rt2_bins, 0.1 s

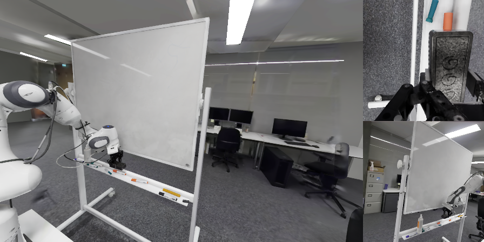R 549 57 108, 22 4 -97, 97 8 22, 51. Camera -76 -698 669, 92 34 -19, 36 -93 8

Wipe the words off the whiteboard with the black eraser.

0 128 128 127 129 128 128 215
